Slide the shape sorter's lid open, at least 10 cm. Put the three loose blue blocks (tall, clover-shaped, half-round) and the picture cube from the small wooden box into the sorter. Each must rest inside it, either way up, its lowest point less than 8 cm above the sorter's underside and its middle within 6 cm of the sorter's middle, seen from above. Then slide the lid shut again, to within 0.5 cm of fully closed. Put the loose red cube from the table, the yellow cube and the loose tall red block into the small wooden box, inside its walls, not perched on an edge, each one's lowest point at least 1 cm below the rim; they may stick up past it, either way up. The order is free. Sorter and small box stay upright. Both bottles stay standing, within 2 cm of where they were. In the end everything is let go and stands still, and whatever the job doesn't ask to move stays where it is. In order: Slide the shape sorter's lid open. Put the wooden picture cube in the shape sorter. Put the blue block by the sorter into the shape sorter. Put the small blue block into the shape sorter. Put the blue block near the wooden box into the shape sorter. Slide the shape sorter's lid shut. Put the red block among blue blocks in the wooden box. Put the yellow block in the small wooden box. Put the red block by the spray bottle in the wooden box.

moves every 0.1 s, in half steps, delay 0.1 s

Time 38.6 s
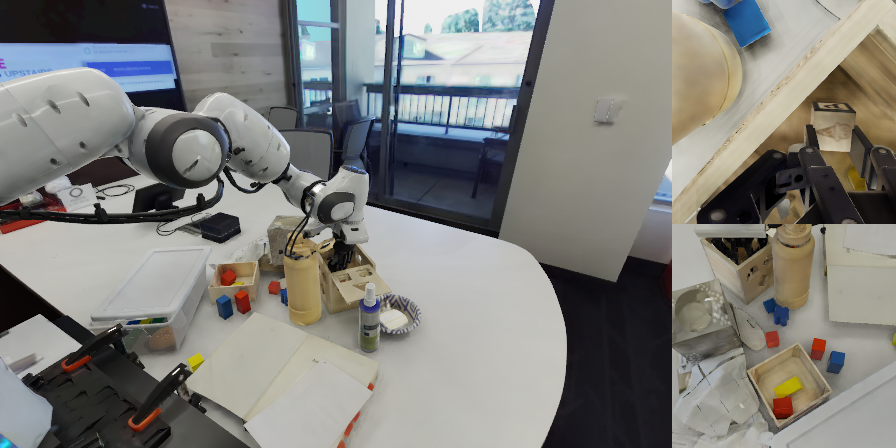C527 R498652454486599504546503589029e435529375

R502504502
hold
hold
hold
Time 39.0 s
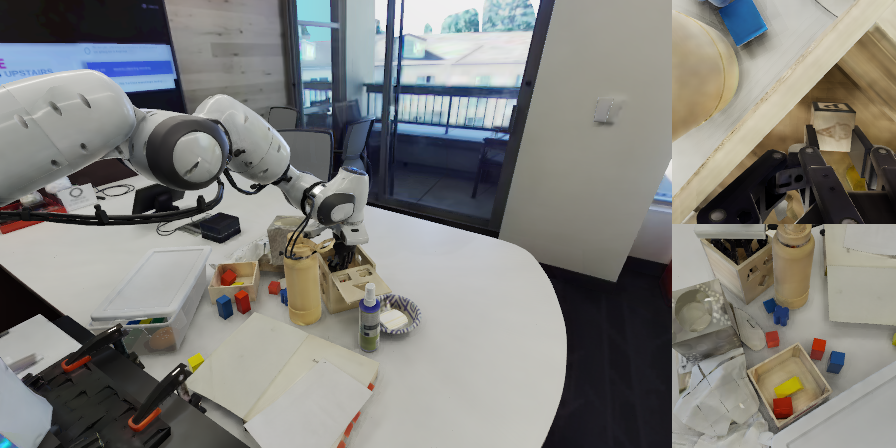C527 R498652454487599504546502589029e435530375

hold
hold
hold
hold
hold
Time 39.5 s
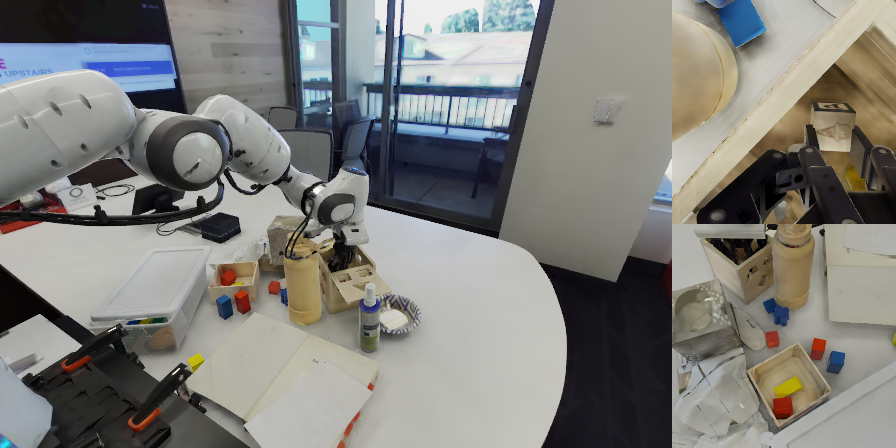C527 R498652455487599505546502589029e435530375

hold
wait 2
R500498500500500500514
R500498500500500500510
R500498500500500500510
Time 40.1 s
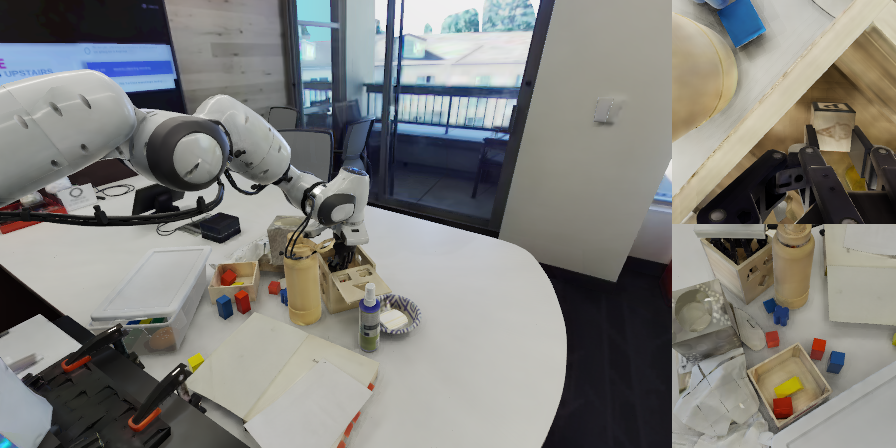C527 R498652455487599505546502589033e435530375

hold
hold
hold
hold
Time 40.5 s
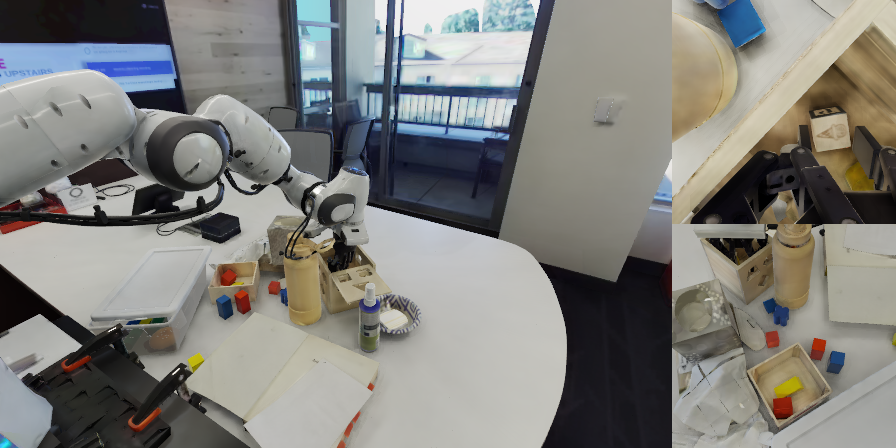C527 R498652455487599505546502589039e435530375

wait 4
R495456493498500502500
R492412488
R492372488
R488348486495500503500
R481348482493500503500
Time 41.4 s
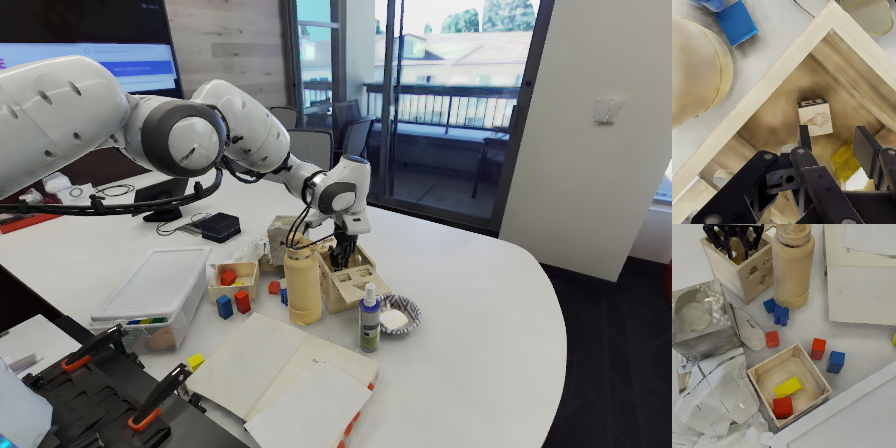C527 R500642457488599507546500589039e435523374

R475358479492502501500
R459380481492504497500
R442396484491504492500
R419422486490506490500
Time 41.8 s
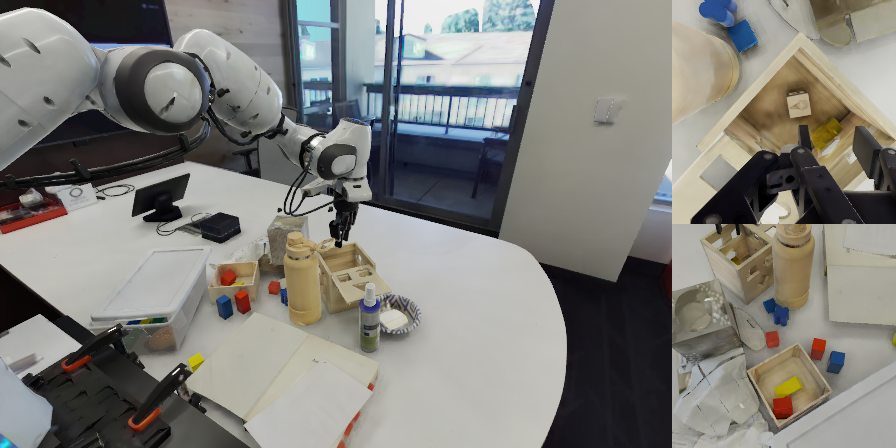C527 R499620459488599508546498589039e432508372

R407442488488508488500
R420464484488508488500
R419476476490508488500
R418480469490510486500
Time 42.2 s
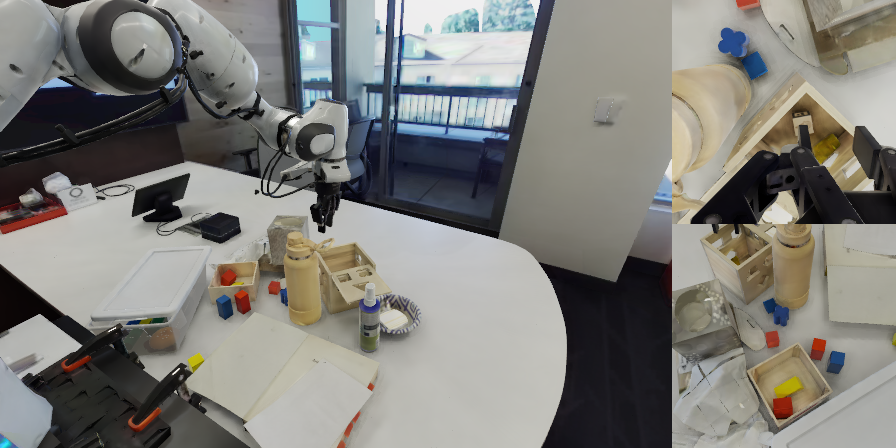C527 R488611462492599506546498589039e425496373

R431484465492510486500
R425480454492510486500
R421476443493510484500
R435478444492510486500
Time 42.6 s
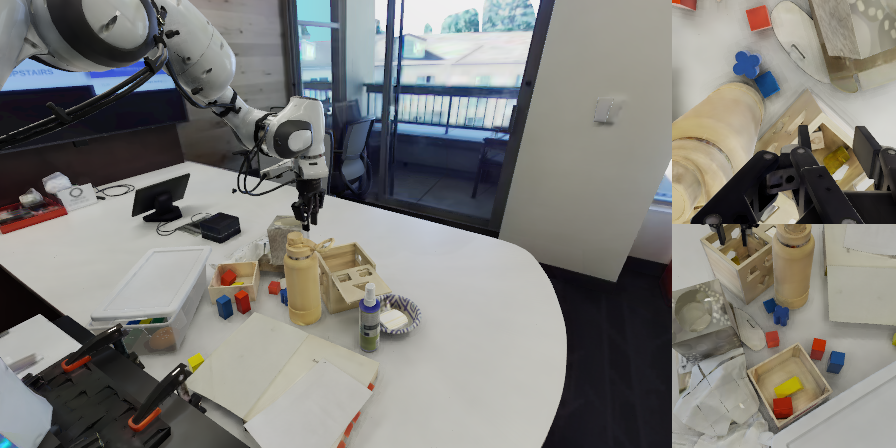C527 R477610461497600505547497588039e418488372

R433480433492510486500
R430484425495510485500
R445490429494510487500
R447514432494510487500
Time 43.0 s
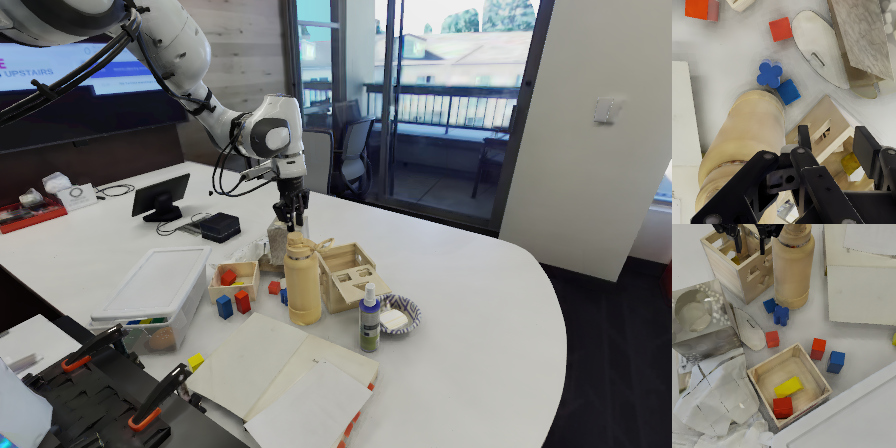C527 R467608456502600503549497587039e411480370

R452536437496510487500
R467562447497510485500
R477580457497510485500
R489572470496508487500
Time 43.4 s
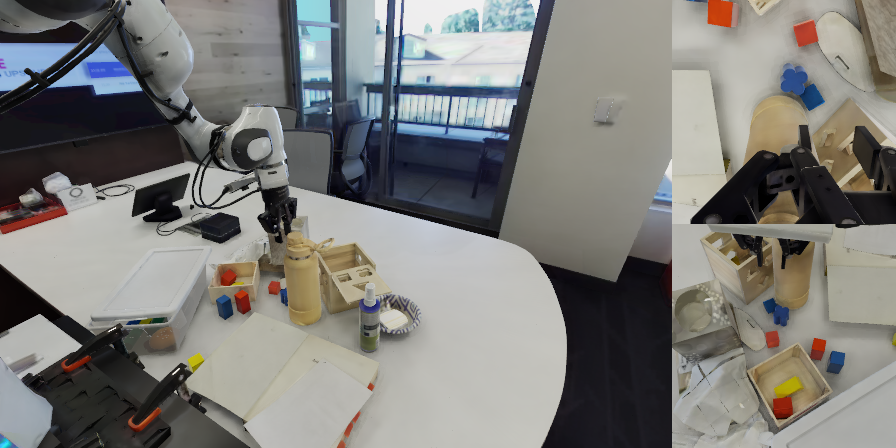C527 R460614449507600502551495586039e407477369

R499580482496508487500
R506586489496508487500
R510588492496508487500
R511570496496506489500
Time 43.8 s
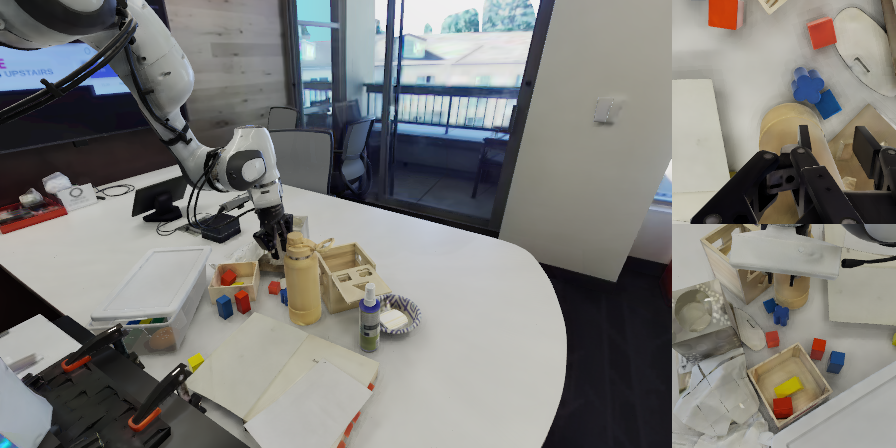C527 R458624446510599500552494585039e406481373

R512560500497506491500
R515550505497506491500
R515544505499504492500
R515542505499504494500
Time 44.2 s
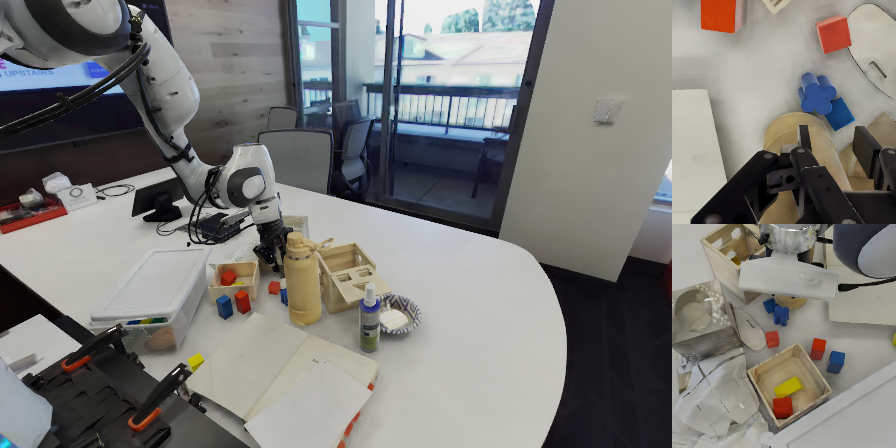C527 R458635445512599499553494585039e406487378

R513538504499504494500
R511532504499504494500
R511528504499506494500
R511526504499506494500
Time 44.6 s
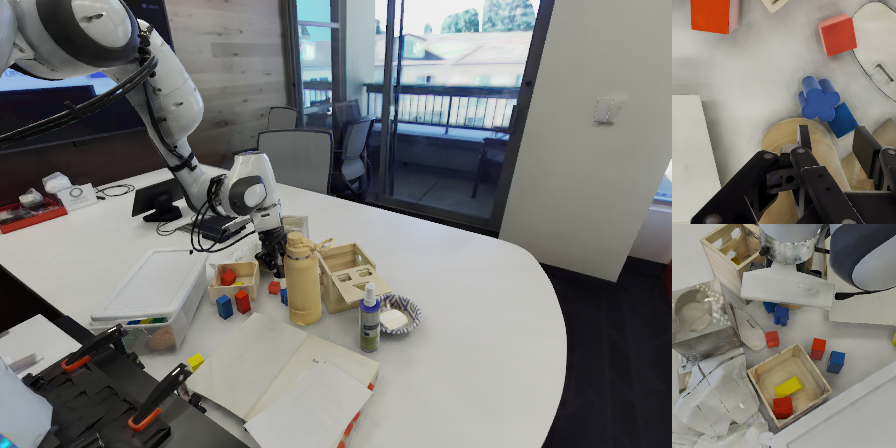C527 R458639445513599499552494585039e406491380

R509524504499506494500
R509524504499504494500
R510518502499504494500
R510512502499504494500
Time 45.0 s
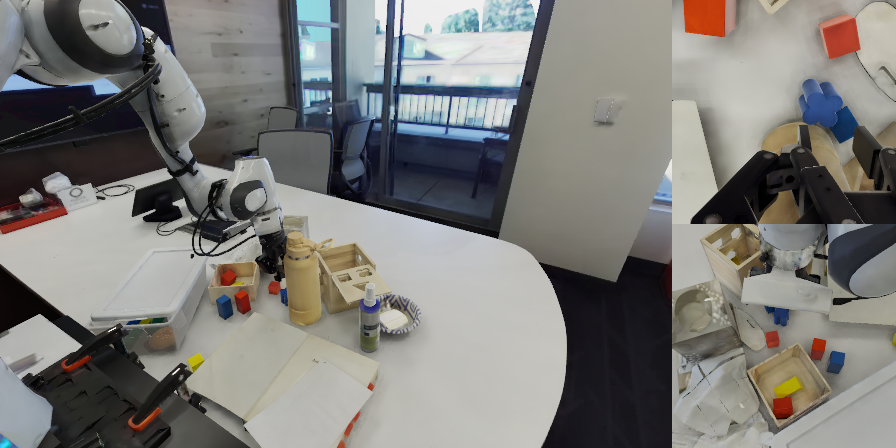C527 R458642445513599499553494585039e407493381

R510508502499504496500
R510506502499504496500
R510504502499504496500
R510506502499504496500
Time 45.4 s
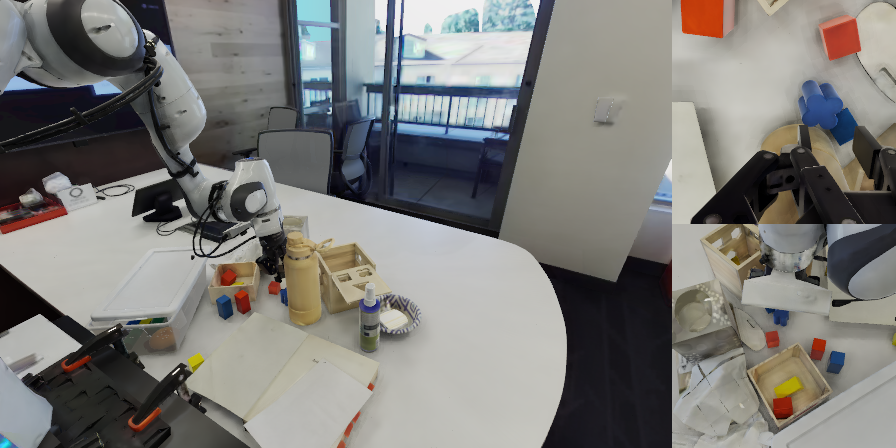C527 R458643446513599499553494585039e407494381

R508506499499504496500
R506504499
hold
hold
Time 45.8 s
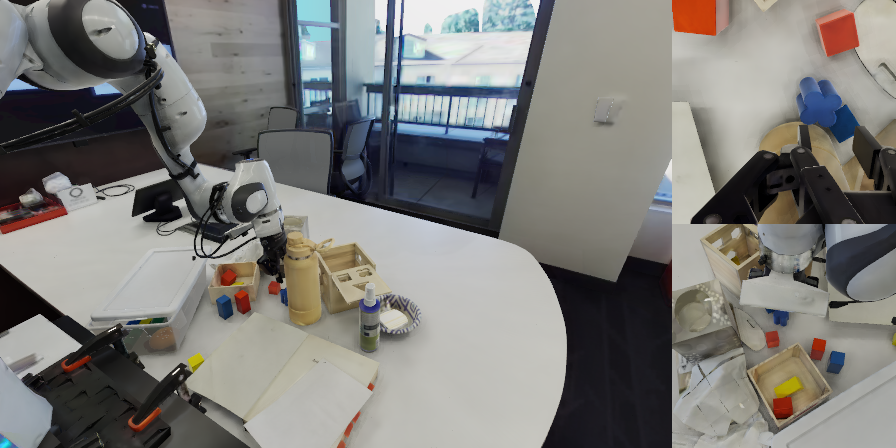C527 R459644446515599498554493584039e406494382

hold
hold
hold
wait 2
R500516502500500500525
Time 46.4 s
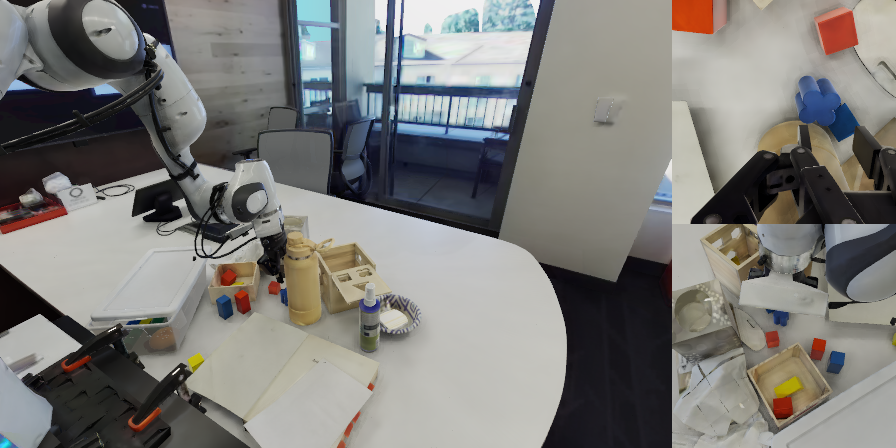C527 R459644446515599498554493584039e406495382

R500534502500500500525
R502550502502500500522
R501558504502500498512
R501556506
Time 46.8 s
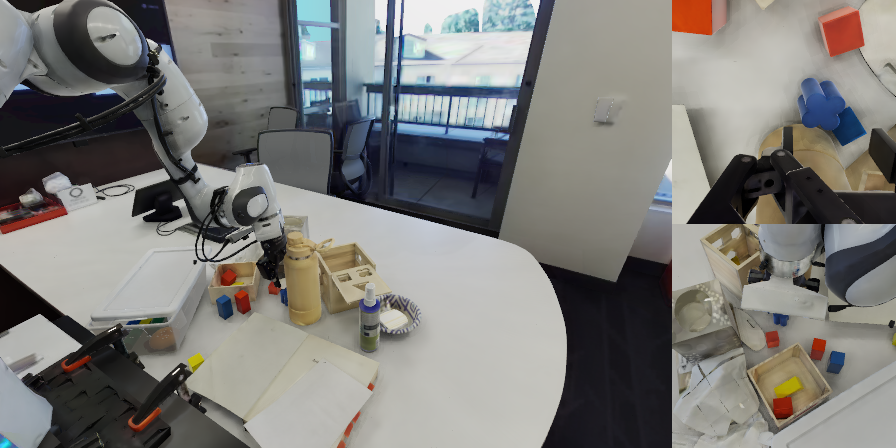C527 R459647445516599498554493584063e406497383

R501540508
R499530508
R499524508
R497522508
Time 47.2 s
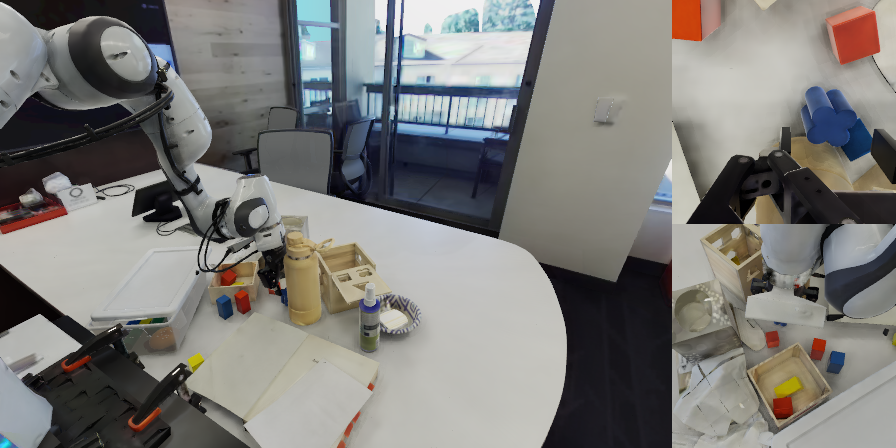C527 R460653445517599498554493584064e407502385

R497522508
R497524506
R495524505
R495522505
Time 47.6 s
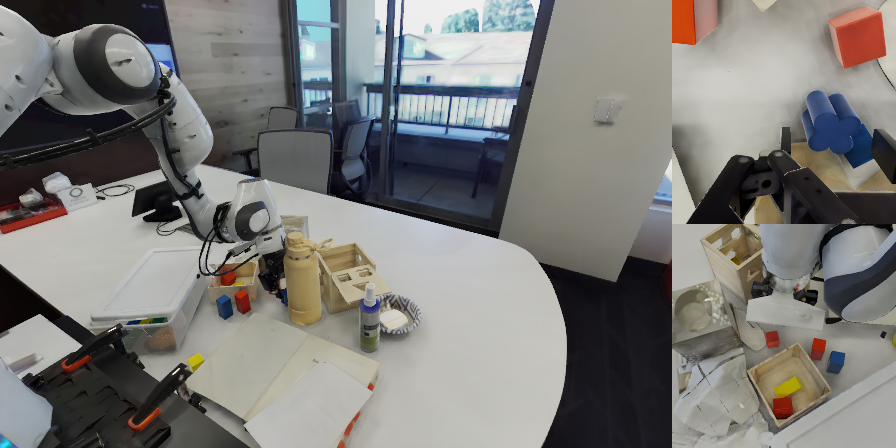C527 R460656445517599498554493584064e407504386

R495516507
R495510507
R495506507
R495504507
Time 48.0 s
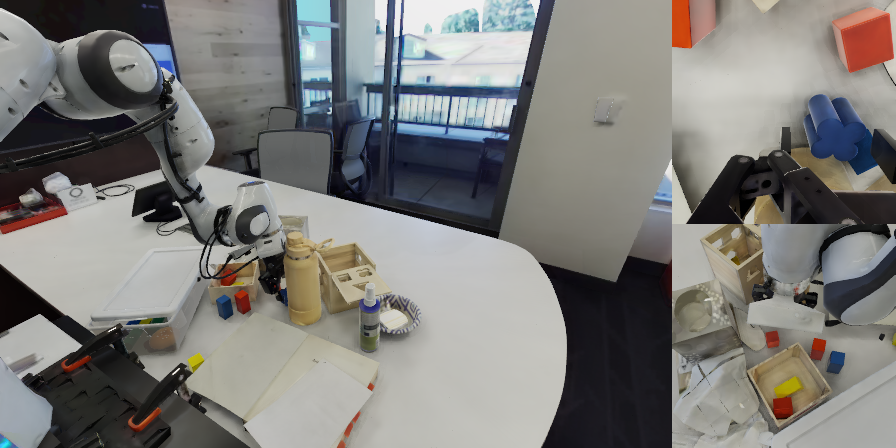C527 R460658445517598498553493584064e407506387

R495504507
R495504505
R497504504
hold
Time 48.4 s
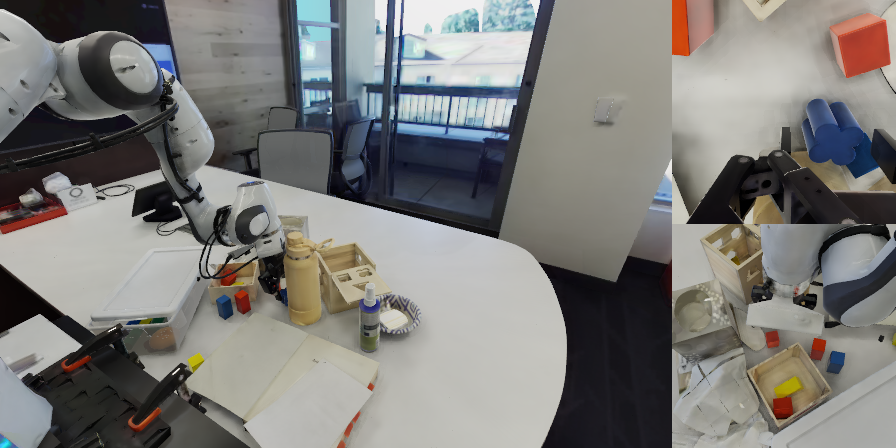C527 R459658446517599498554492584064e407506387

hold
hold
hold
hold
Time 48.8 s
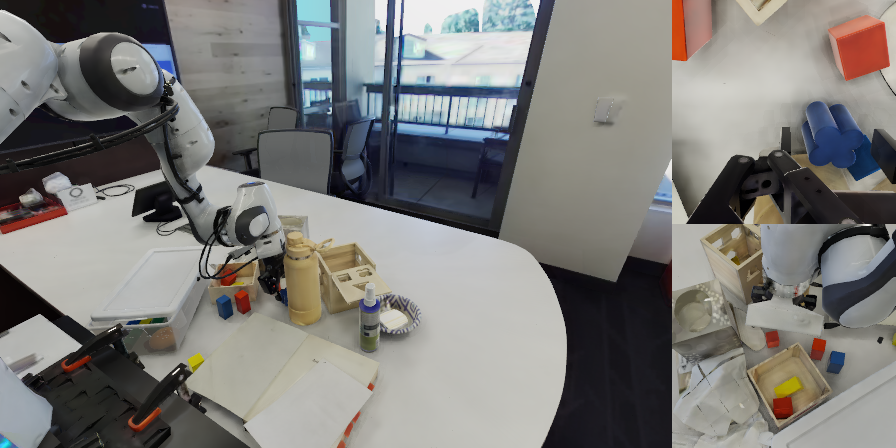C527 R459658446516599499554492583064e407506387

hold
hold
hold
hold
R500498498498498502460
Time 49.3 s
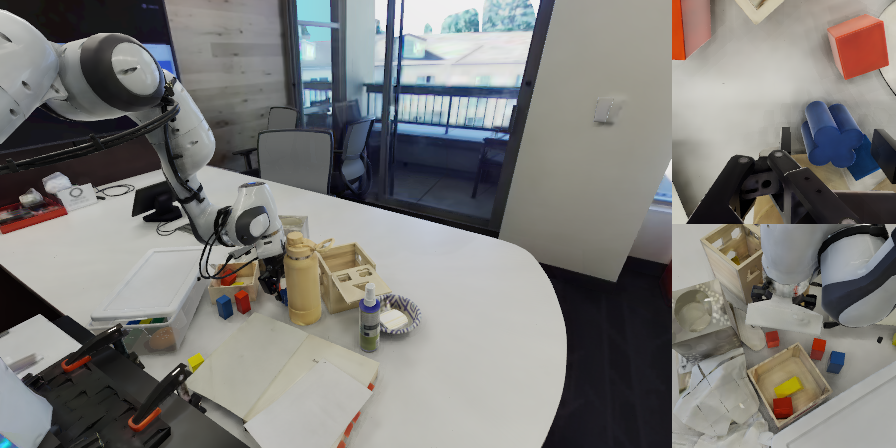C527 R459658446516599499555492583064e408506387

R500498498498498502460
R500498498498498502460
R500500498498498502460
R498500498498500502460
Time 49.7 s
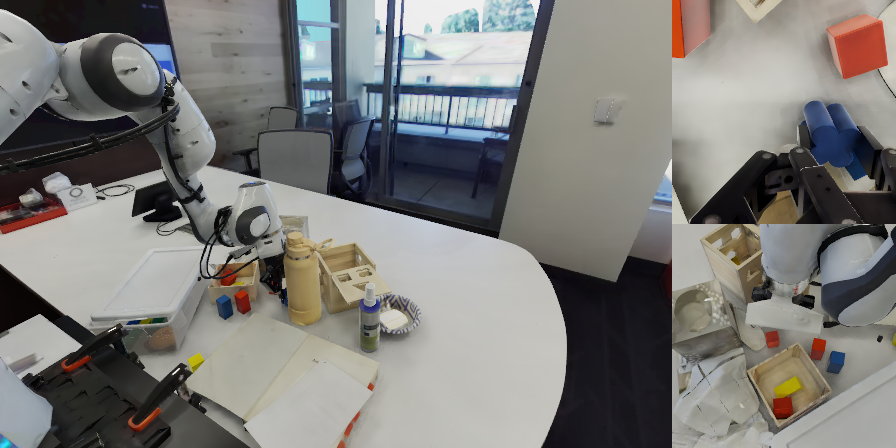C527 R459658446516599499554492584039e408506387

R498500498498500502462
R498500498498500502462
R498500498498500500462
hold
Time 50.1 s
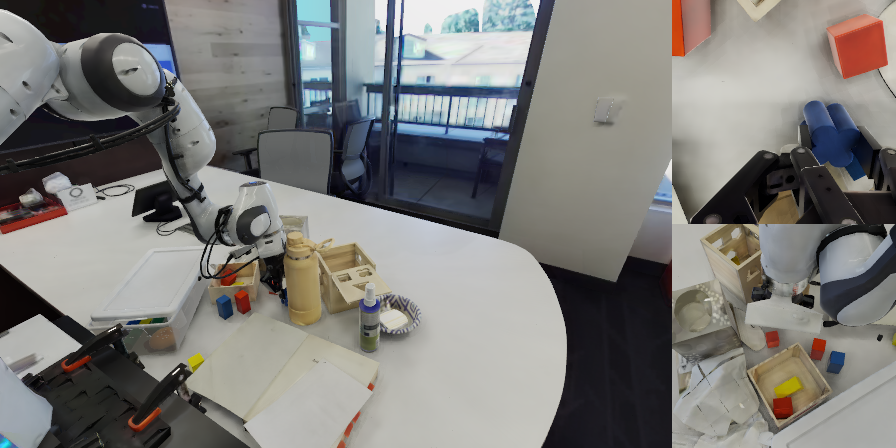C527 R459658446516599499554493584039e408506386

hold
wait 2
R495458491498500502490
R492416486496500501490
R494376489
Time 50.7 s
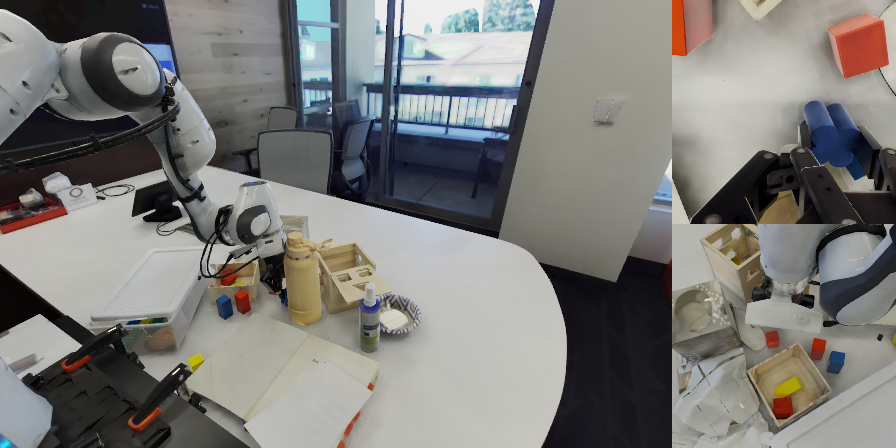C527 R459657446515599498554493584039e408505386

R494346489496498501490
R494332487
R495332485494498499490
R493338483494498499490
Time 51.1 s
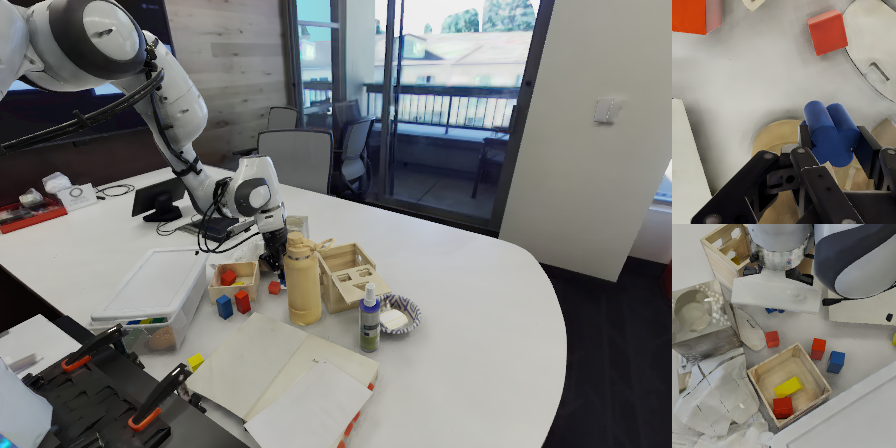C527 R460639448514599497554495584039e406493381

R493344481492496497490
R497352481492496497490
R501360482492496497490
R516382491492496497490
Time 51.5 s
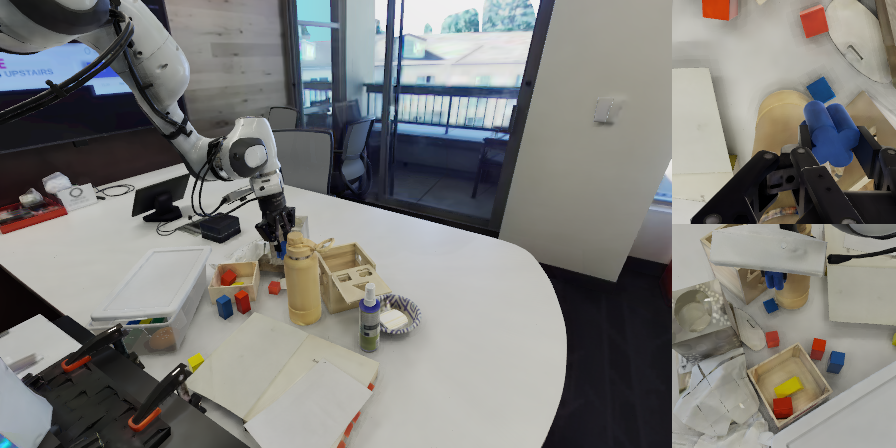C527 R460617449514599494553498585039e402481374

R530402501492496497490
R553440520492496497490
R571472537493496495490
R563494532495496495490
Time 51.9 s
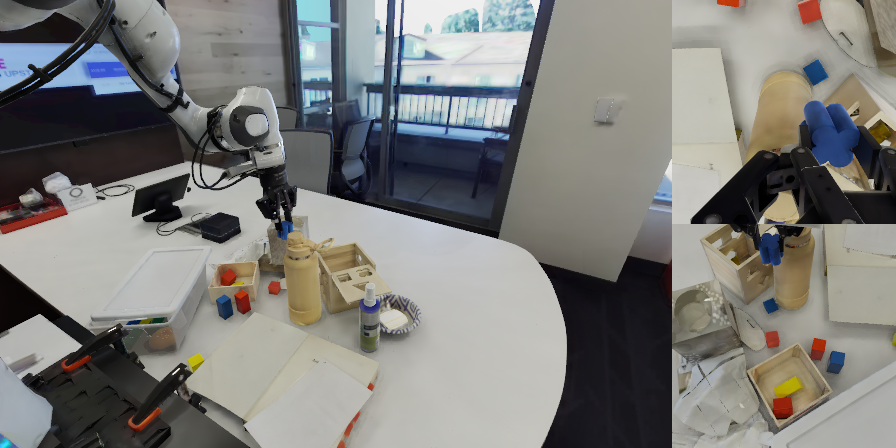C527 R463603450513599491552501585039e401476370

R575518536495496495490
R582534539495498495490
R575532538494498497490
R581536535
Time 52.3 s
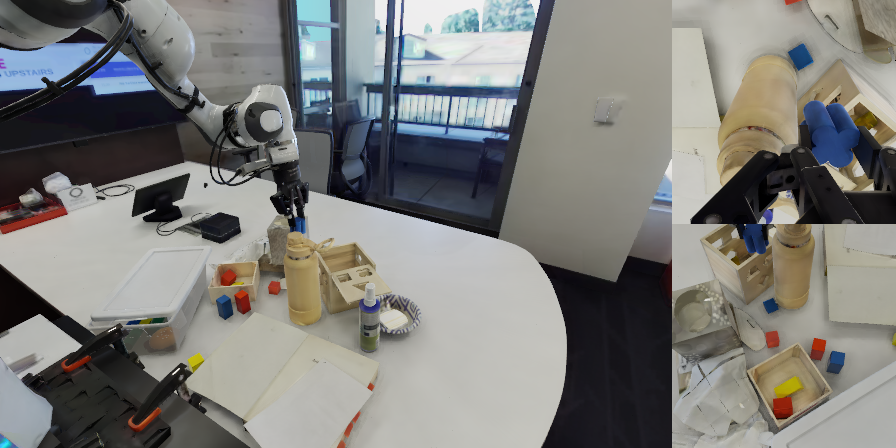C527 R472603454514598489551503586039e405481374

R588536530496498497490
R571528525
R577530514
R582530504498498500490
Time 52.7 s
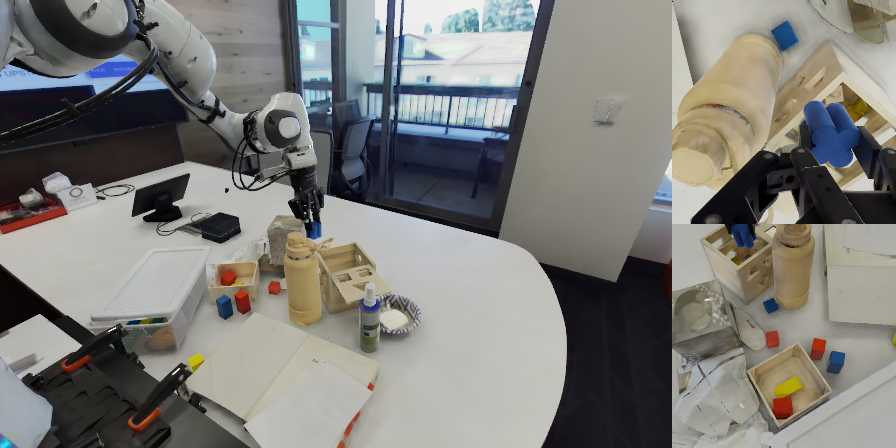C527 R482608456515598486550504586039e410490378

R573526503
R578530496
R581536490498498500490
R571534490
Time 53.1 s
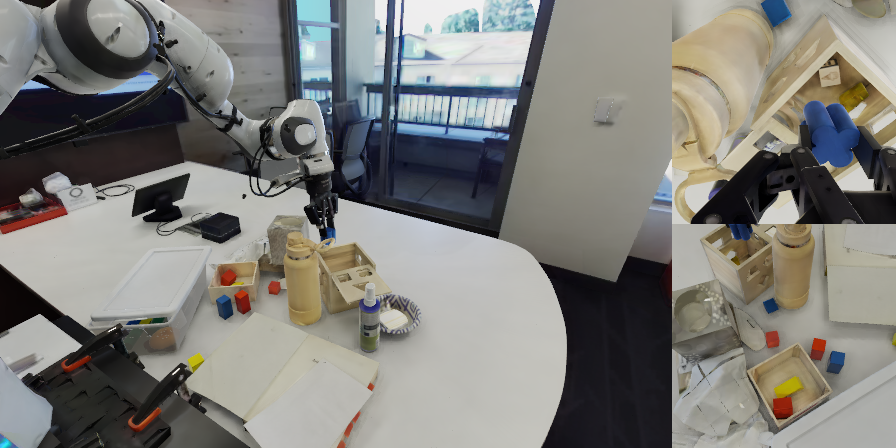C527 R491612454515598485550506587039e415495379

R567546491
R558552494
R547548498
R533548506
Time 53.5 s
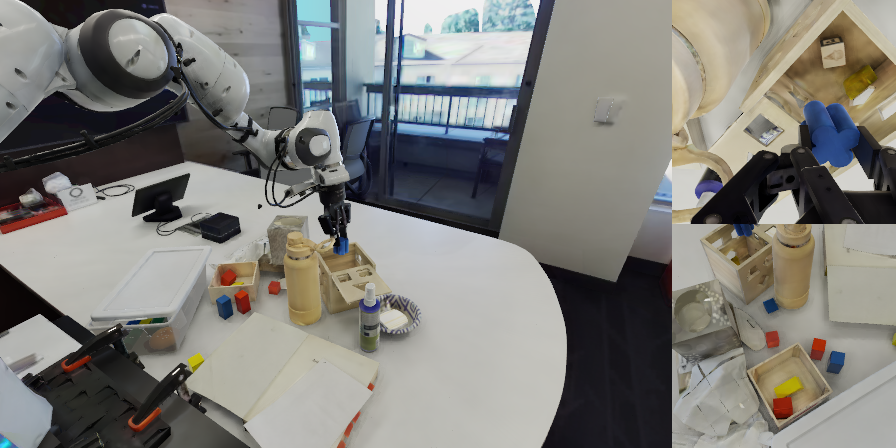C527 R501618450514598484549508587039e420502379

R522542512
R518538515
R515534517
R518528515
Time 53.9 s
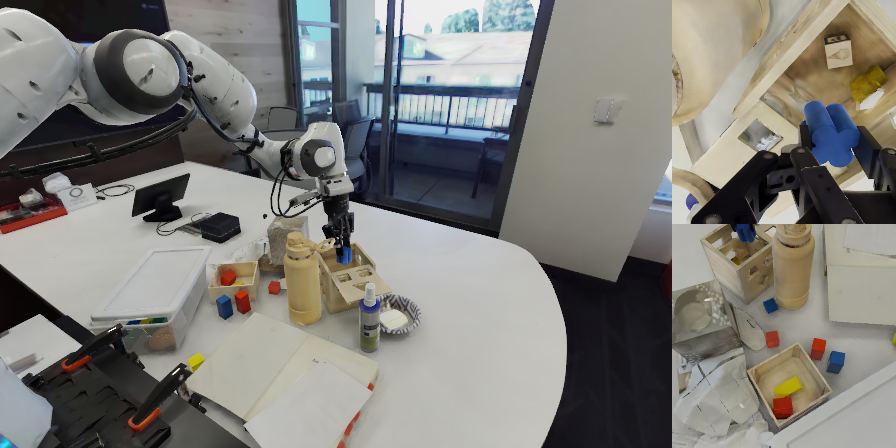C527 R502624449513598482549509587038e422507380

R518524515
R518522513505500495490
R518522513505500495490
R518522513505500495490
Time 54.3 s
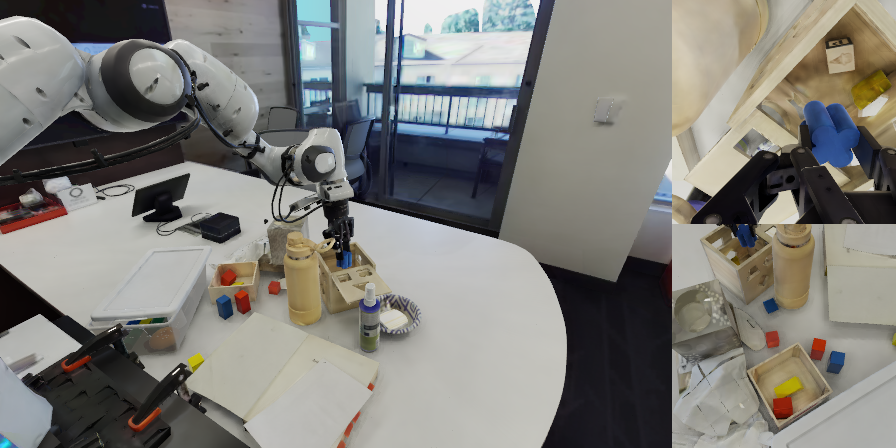C527 R502628449513597482549509587038e423510381

R518518515505500495490
R518512515505500495490
R518506515505500495490
R518502513505502495490
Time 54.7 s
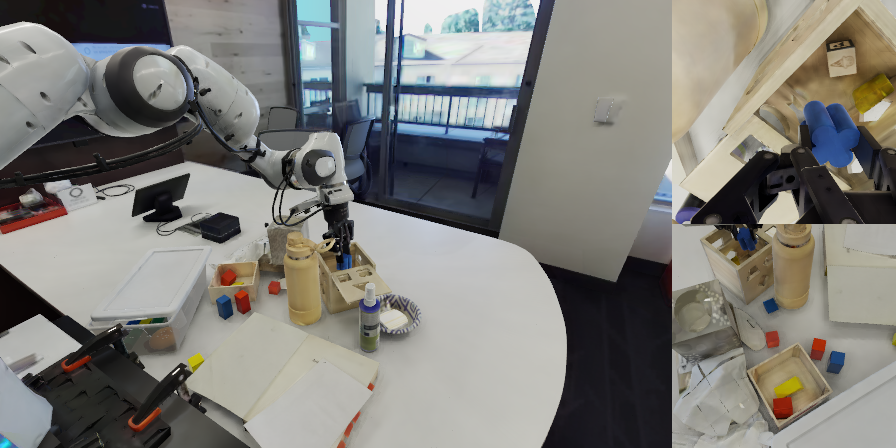C527 R502630449513597482548510587038e423512381

R518502513505502497490
R516502511505502497490
R515504509505502497490
R509504508
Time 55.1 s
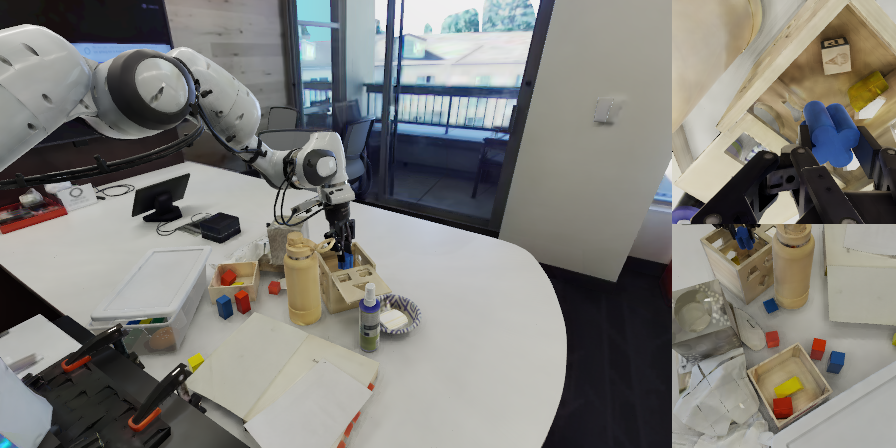C527 R504630450514597483549508587038e423513381

R505502505
hold
hold
hold
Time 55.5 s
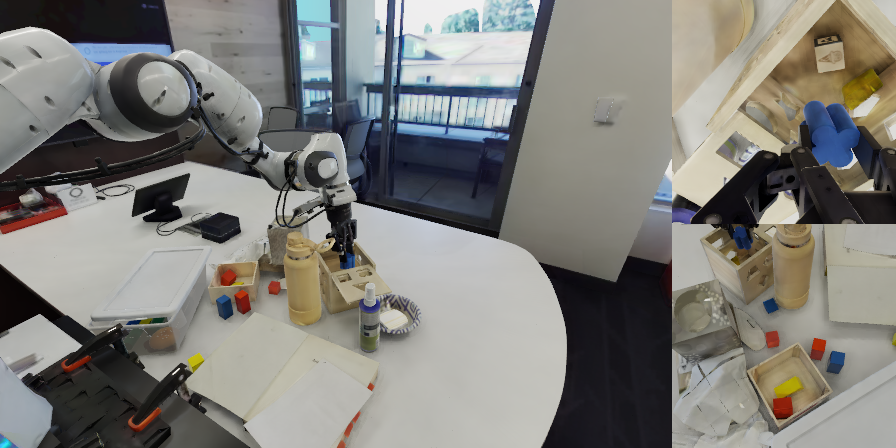C527 R505631451515598484549507587038e424514381

hold
hold
hold
R509526497494506489490
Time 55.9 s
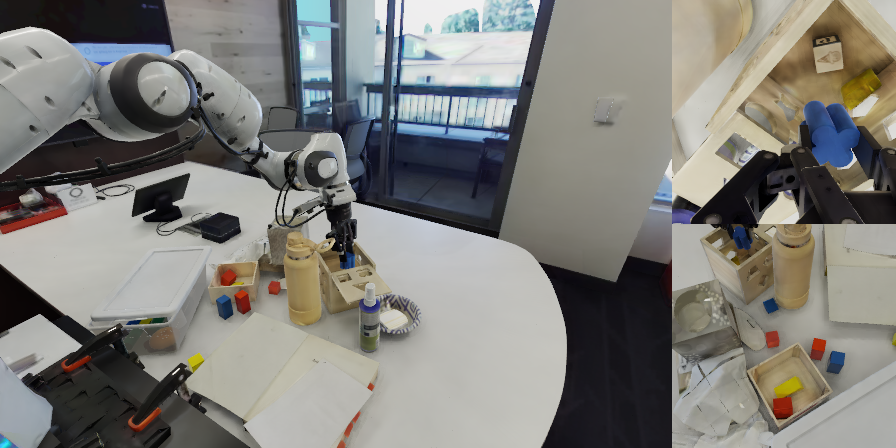C527 R505631451515598484549507587038e424514381

R515550497487510479490
R516550499487510479490
R514558500489504482490
R511552504492500488490
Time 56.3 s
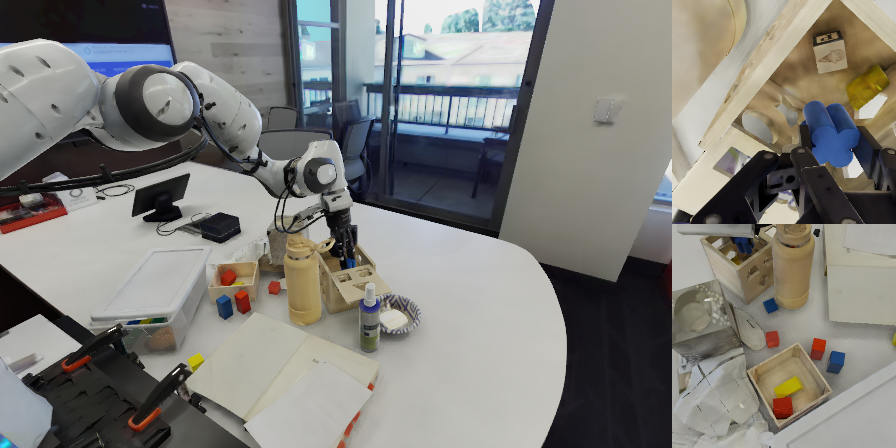C527 R505637451518596481554507584038e423519382

R514544502495498491490
R516534501495498491490
R514526498497498493490
R513522498497498493490
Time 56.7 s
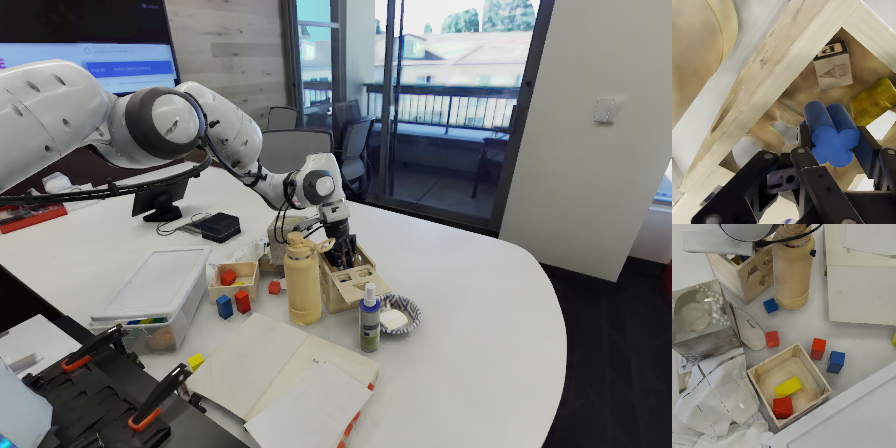C527 R505644451520596479555507583038e423525383

R513518498497498495490
R511516498497498495490
R511516498497498495490
R511516496
